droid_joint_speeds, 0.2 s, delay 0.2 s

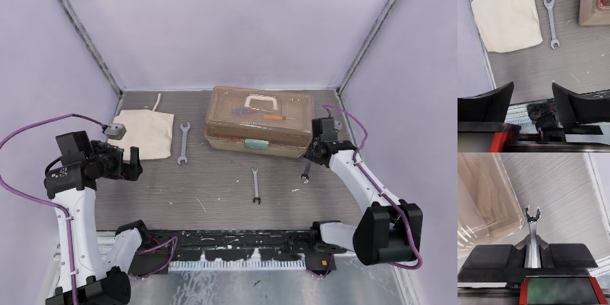R joints 4 73 50 -34 18 29, 297 -319 110, 53 -26 -81, -48 -88 -3, 15. L joints 19 51 60 -62 18 23, 208 335 217, 65 -12 -75, -18 -98 0, 90. Camera -112 -5 864, 49 1 -87, 0 -100 -1

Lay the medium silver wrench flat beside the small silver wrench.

[1.17, 0.38, 0.23, -0.14, 0.36, 0.76, 1.00, 0.00, 0.00, 0.00, 0.00, 0.00, 0.00, 0.01]
